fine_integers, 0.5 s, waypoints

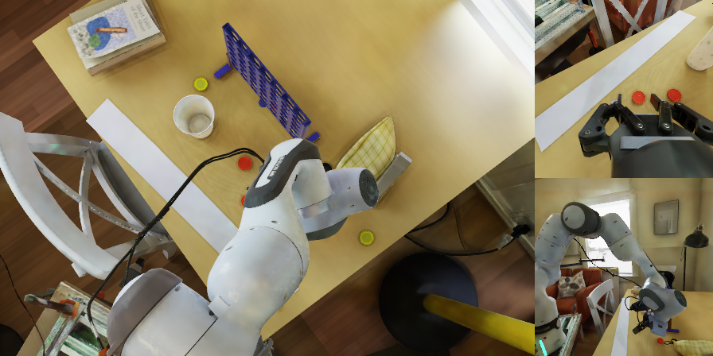R 456 5 27, -35 55 -76, 86 52 -2, 66. Camera 400 -70 1266, 10 6 -99, 49 -87 0
45566,476,2671,-12277,-21646,-4291,6614

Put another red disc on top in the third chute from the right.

45800,1284,1470,-11911,-20923,-4926,6573
